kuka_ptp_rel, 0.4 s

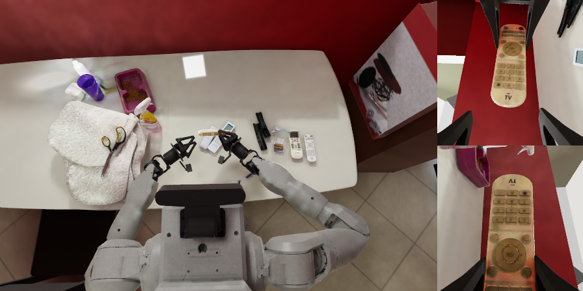R joints -9 -52 50 112 47 -3 -13, 500 -60 200, 70 71 0, 3 -3 100, 44. L joints -15 28 -15 -114 -66 -29 2, 464 64 208, 60 -80 0, -2 -2 -100, 63. Camera 79 -27 1302, 31 -2 -95, -2 -100 1

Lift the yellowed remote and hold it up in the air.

R: PTP_REL {A1 -0.73, A2 -0.08, A3 0.40, A4 -0.19, A5 1.18, A6 0.76, A7 0.09}
R: GRIP(0.0)
L: PTP_REL {A1 0.72, A2 0.46, A3 -0.71, A4 0.29, A5 -0.92, A6 -0.42, A7 -1.01}
L: GRIP(62.5)
